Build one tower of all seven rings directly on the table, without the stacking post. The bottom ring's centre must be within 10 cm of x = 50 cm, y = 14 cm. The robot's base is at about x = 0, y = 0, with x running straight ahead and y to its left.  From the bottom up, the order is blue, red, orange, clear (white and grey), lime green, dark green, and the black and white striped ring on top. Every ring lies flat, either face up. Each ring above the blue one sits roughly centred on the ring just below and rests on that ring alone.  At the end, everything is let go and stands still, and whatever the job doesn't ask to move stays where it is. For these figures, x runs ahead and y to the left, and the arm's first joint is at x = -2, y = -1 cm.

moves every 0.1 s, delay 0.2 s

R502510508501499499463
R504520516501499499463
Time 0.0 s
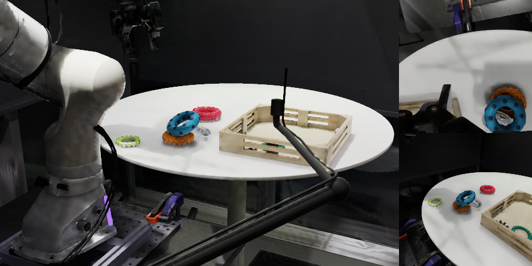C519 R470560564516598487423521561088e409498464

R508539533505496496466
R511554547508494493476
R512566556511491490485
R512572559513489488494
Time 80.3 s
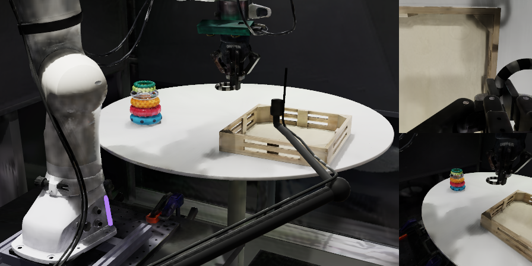C519 R521586598503600500410503543011e442478516

R415499558500501504490
R416498559500501504490
R417497561500501504490
R423497561499501504490
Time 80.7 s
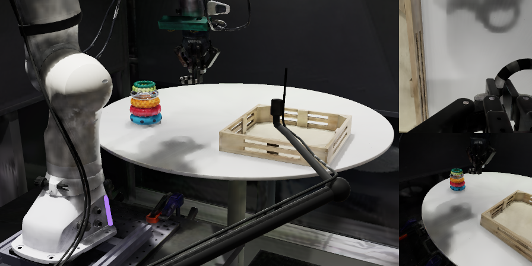C519 R497586616503600500410503543011e439478518

R428498559499502504490
R444499548498501504490
R459500537498501504490
R477500523497501504490
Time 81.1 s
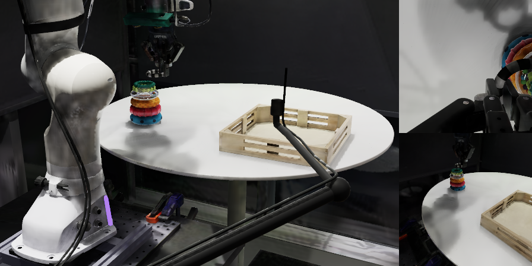C519 R474586632503600502410502544011e440478522

R489499513497501503490
R495498506497500503490
R495498503497500502490
R495497502497500502490
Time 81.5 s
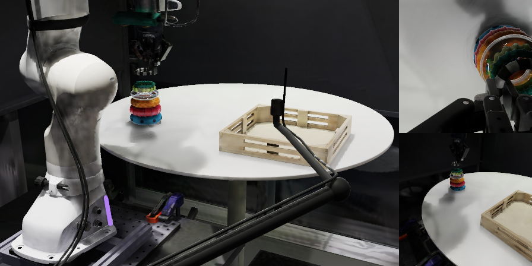C519 R470587638501600502410500544011e442479526

R495497501497500502490
R496497502
R497498502
R498500501
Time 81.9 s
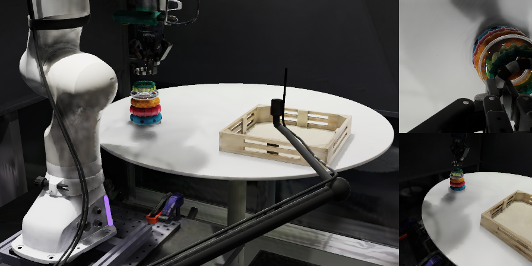C519 R469586638500600500410500544011e443479527

hold
hold
hold
hold
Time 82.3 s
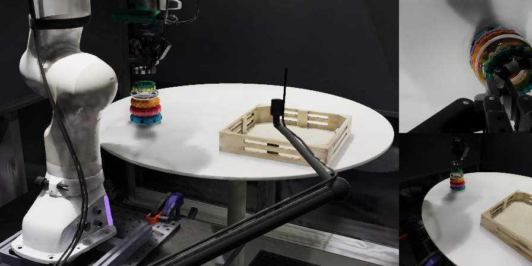C519 R468586638499600499410500544011e444479528

R500510500
R501520500
R501524500
R501525501
R501518502
R501512502503500499490
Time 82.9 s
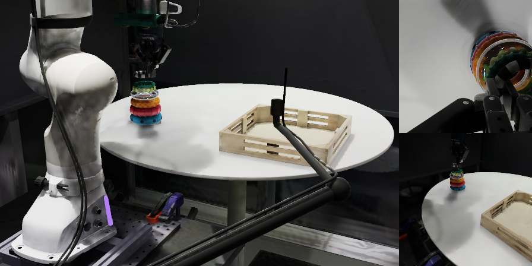C519 R468590638498600497410500544011e446480529

R501506502503500498490
R501504502503500498490
R501503502503500498490
R501503502503500499490
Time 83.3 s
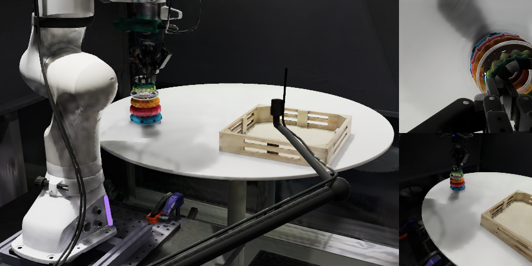C519 R468592638498600496410500544011e447480531

R501503500503500499490
R501502499
R501500498
R501498497
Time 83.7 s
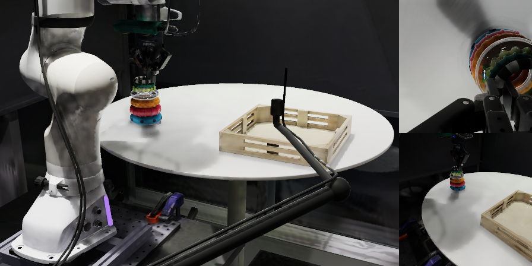C519 R468594639499600499410499544011e447480531

R501498497
R501498498
R501499499
hold
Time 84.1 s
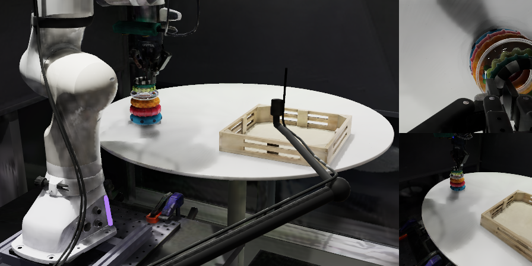C519 R468594638500600499410500544011e446480530

hold
hold
R500499500500500500523
R499499501500500500523
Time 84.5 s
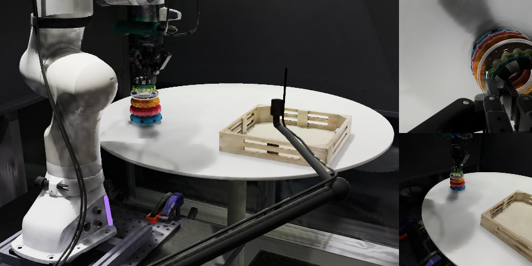C519 R469593638500600499410500544011e446480530

R499498501500500500522
R499498501500500501513
R499488501
R499478501
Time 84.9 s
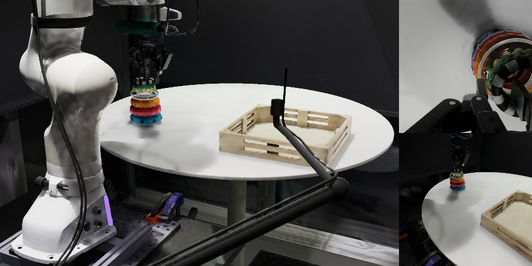C519 R469593638500600500410500544034e445480529

R499462500
R499448499
R498448497
R498453497498498501500
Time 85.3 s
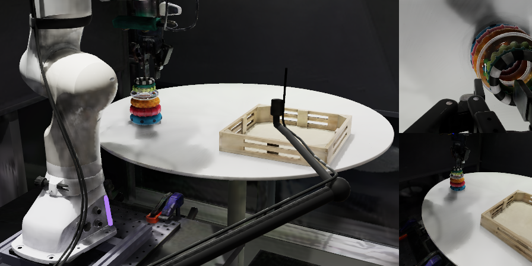C519 R469586639501600501411500546034e443479527

R498470496497498502500
R498485496497498502500
R498494497497498503500
R498498498497497503500
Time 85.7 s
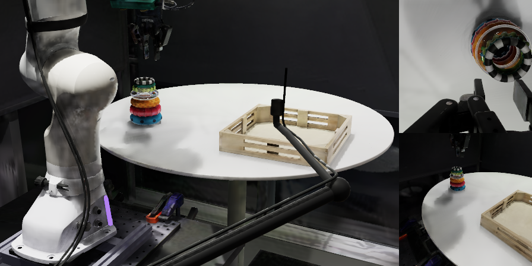C519 R469575639502600502411501546034e440478524

R498498498497497503500
R498498498497498503500
R498498499497498503500
hold
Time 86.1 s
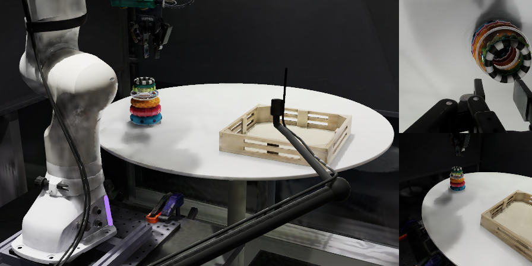C519 R469575638501600501411501545034e440478524

R500500502
R500502503
R500502502
hold
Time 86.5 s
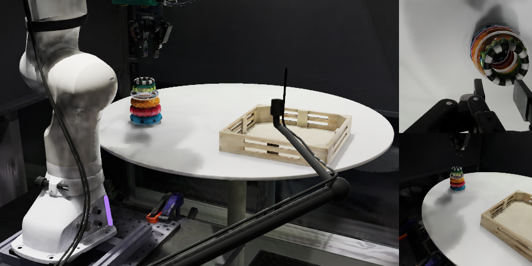C519 R469574638499600499410500544034e440479524

hold
hold
hold
hold
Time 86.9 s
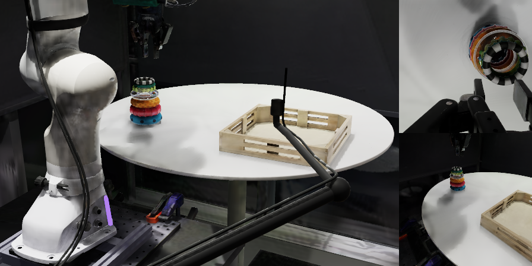C519 R469575639499600499410499544034e441479525

hold
hold
hold
hold
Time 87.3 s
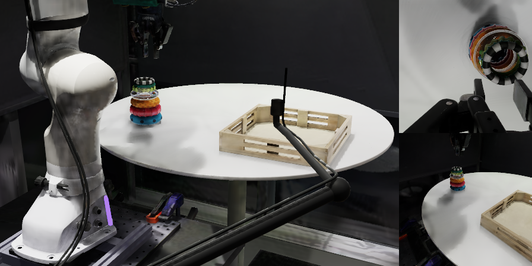C519 R469575639499600499410499544034e441479525

hold
hold
hold
hold
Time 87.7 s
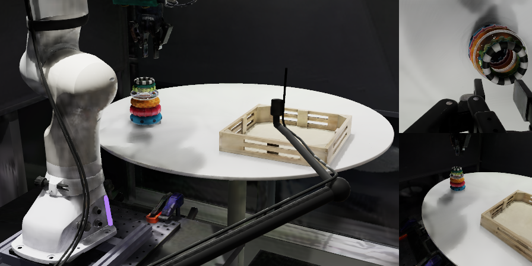C519 R468575639499600499410499544034e441479525

hold
hold
hold
hold
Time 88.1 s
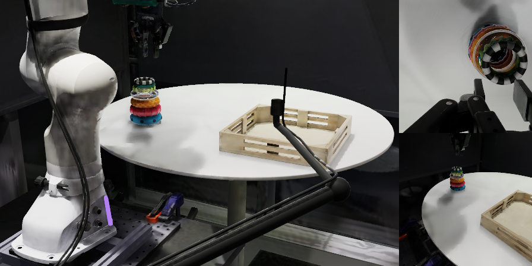C519 R468574639499600499410499544034e441479525

done
